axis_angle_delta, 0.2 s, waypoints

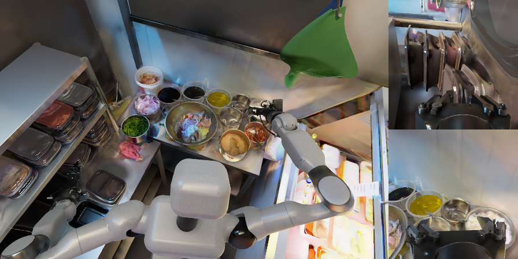R 658 -321 302, 78 22 -58, 27 -96 -1, 88. L 303 644 93, 92 25 -29, -28 -7 -96, 20. Camera -158 -19 1276, 54 2 -84, 9 -100 3

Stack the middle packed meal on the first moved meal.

left position: 0.1 -0.1 0.1; rotation: -0.54 -0.84 -0.09 0.7; gripper: 0.0
